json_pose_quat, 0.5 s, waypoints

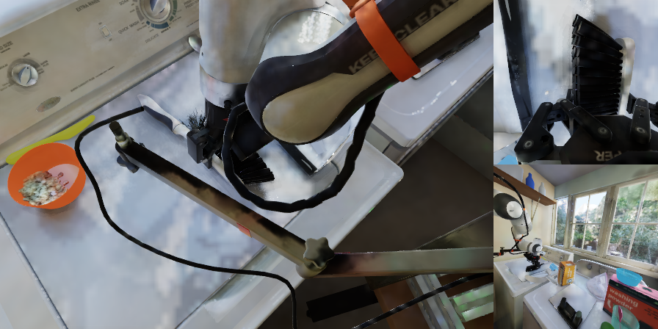R 523 -351 15, 13 5 -99, 91 40 14, 72. Camera 566 -62 533, -13 -44 -89, -96 28 0
{"arm": {"position": [0.523, -0.351, 0.015], "rotation": [0.042, 0.546, 0.835, 0.057], "gripper": 0.072}}

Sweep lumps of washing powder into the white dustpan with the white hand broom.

{"arm": {"position": [0.519, -0.351, 0.015], "rotation": [0.040, 0.581, 0.811, 0.057], "gripper": 0.032}}
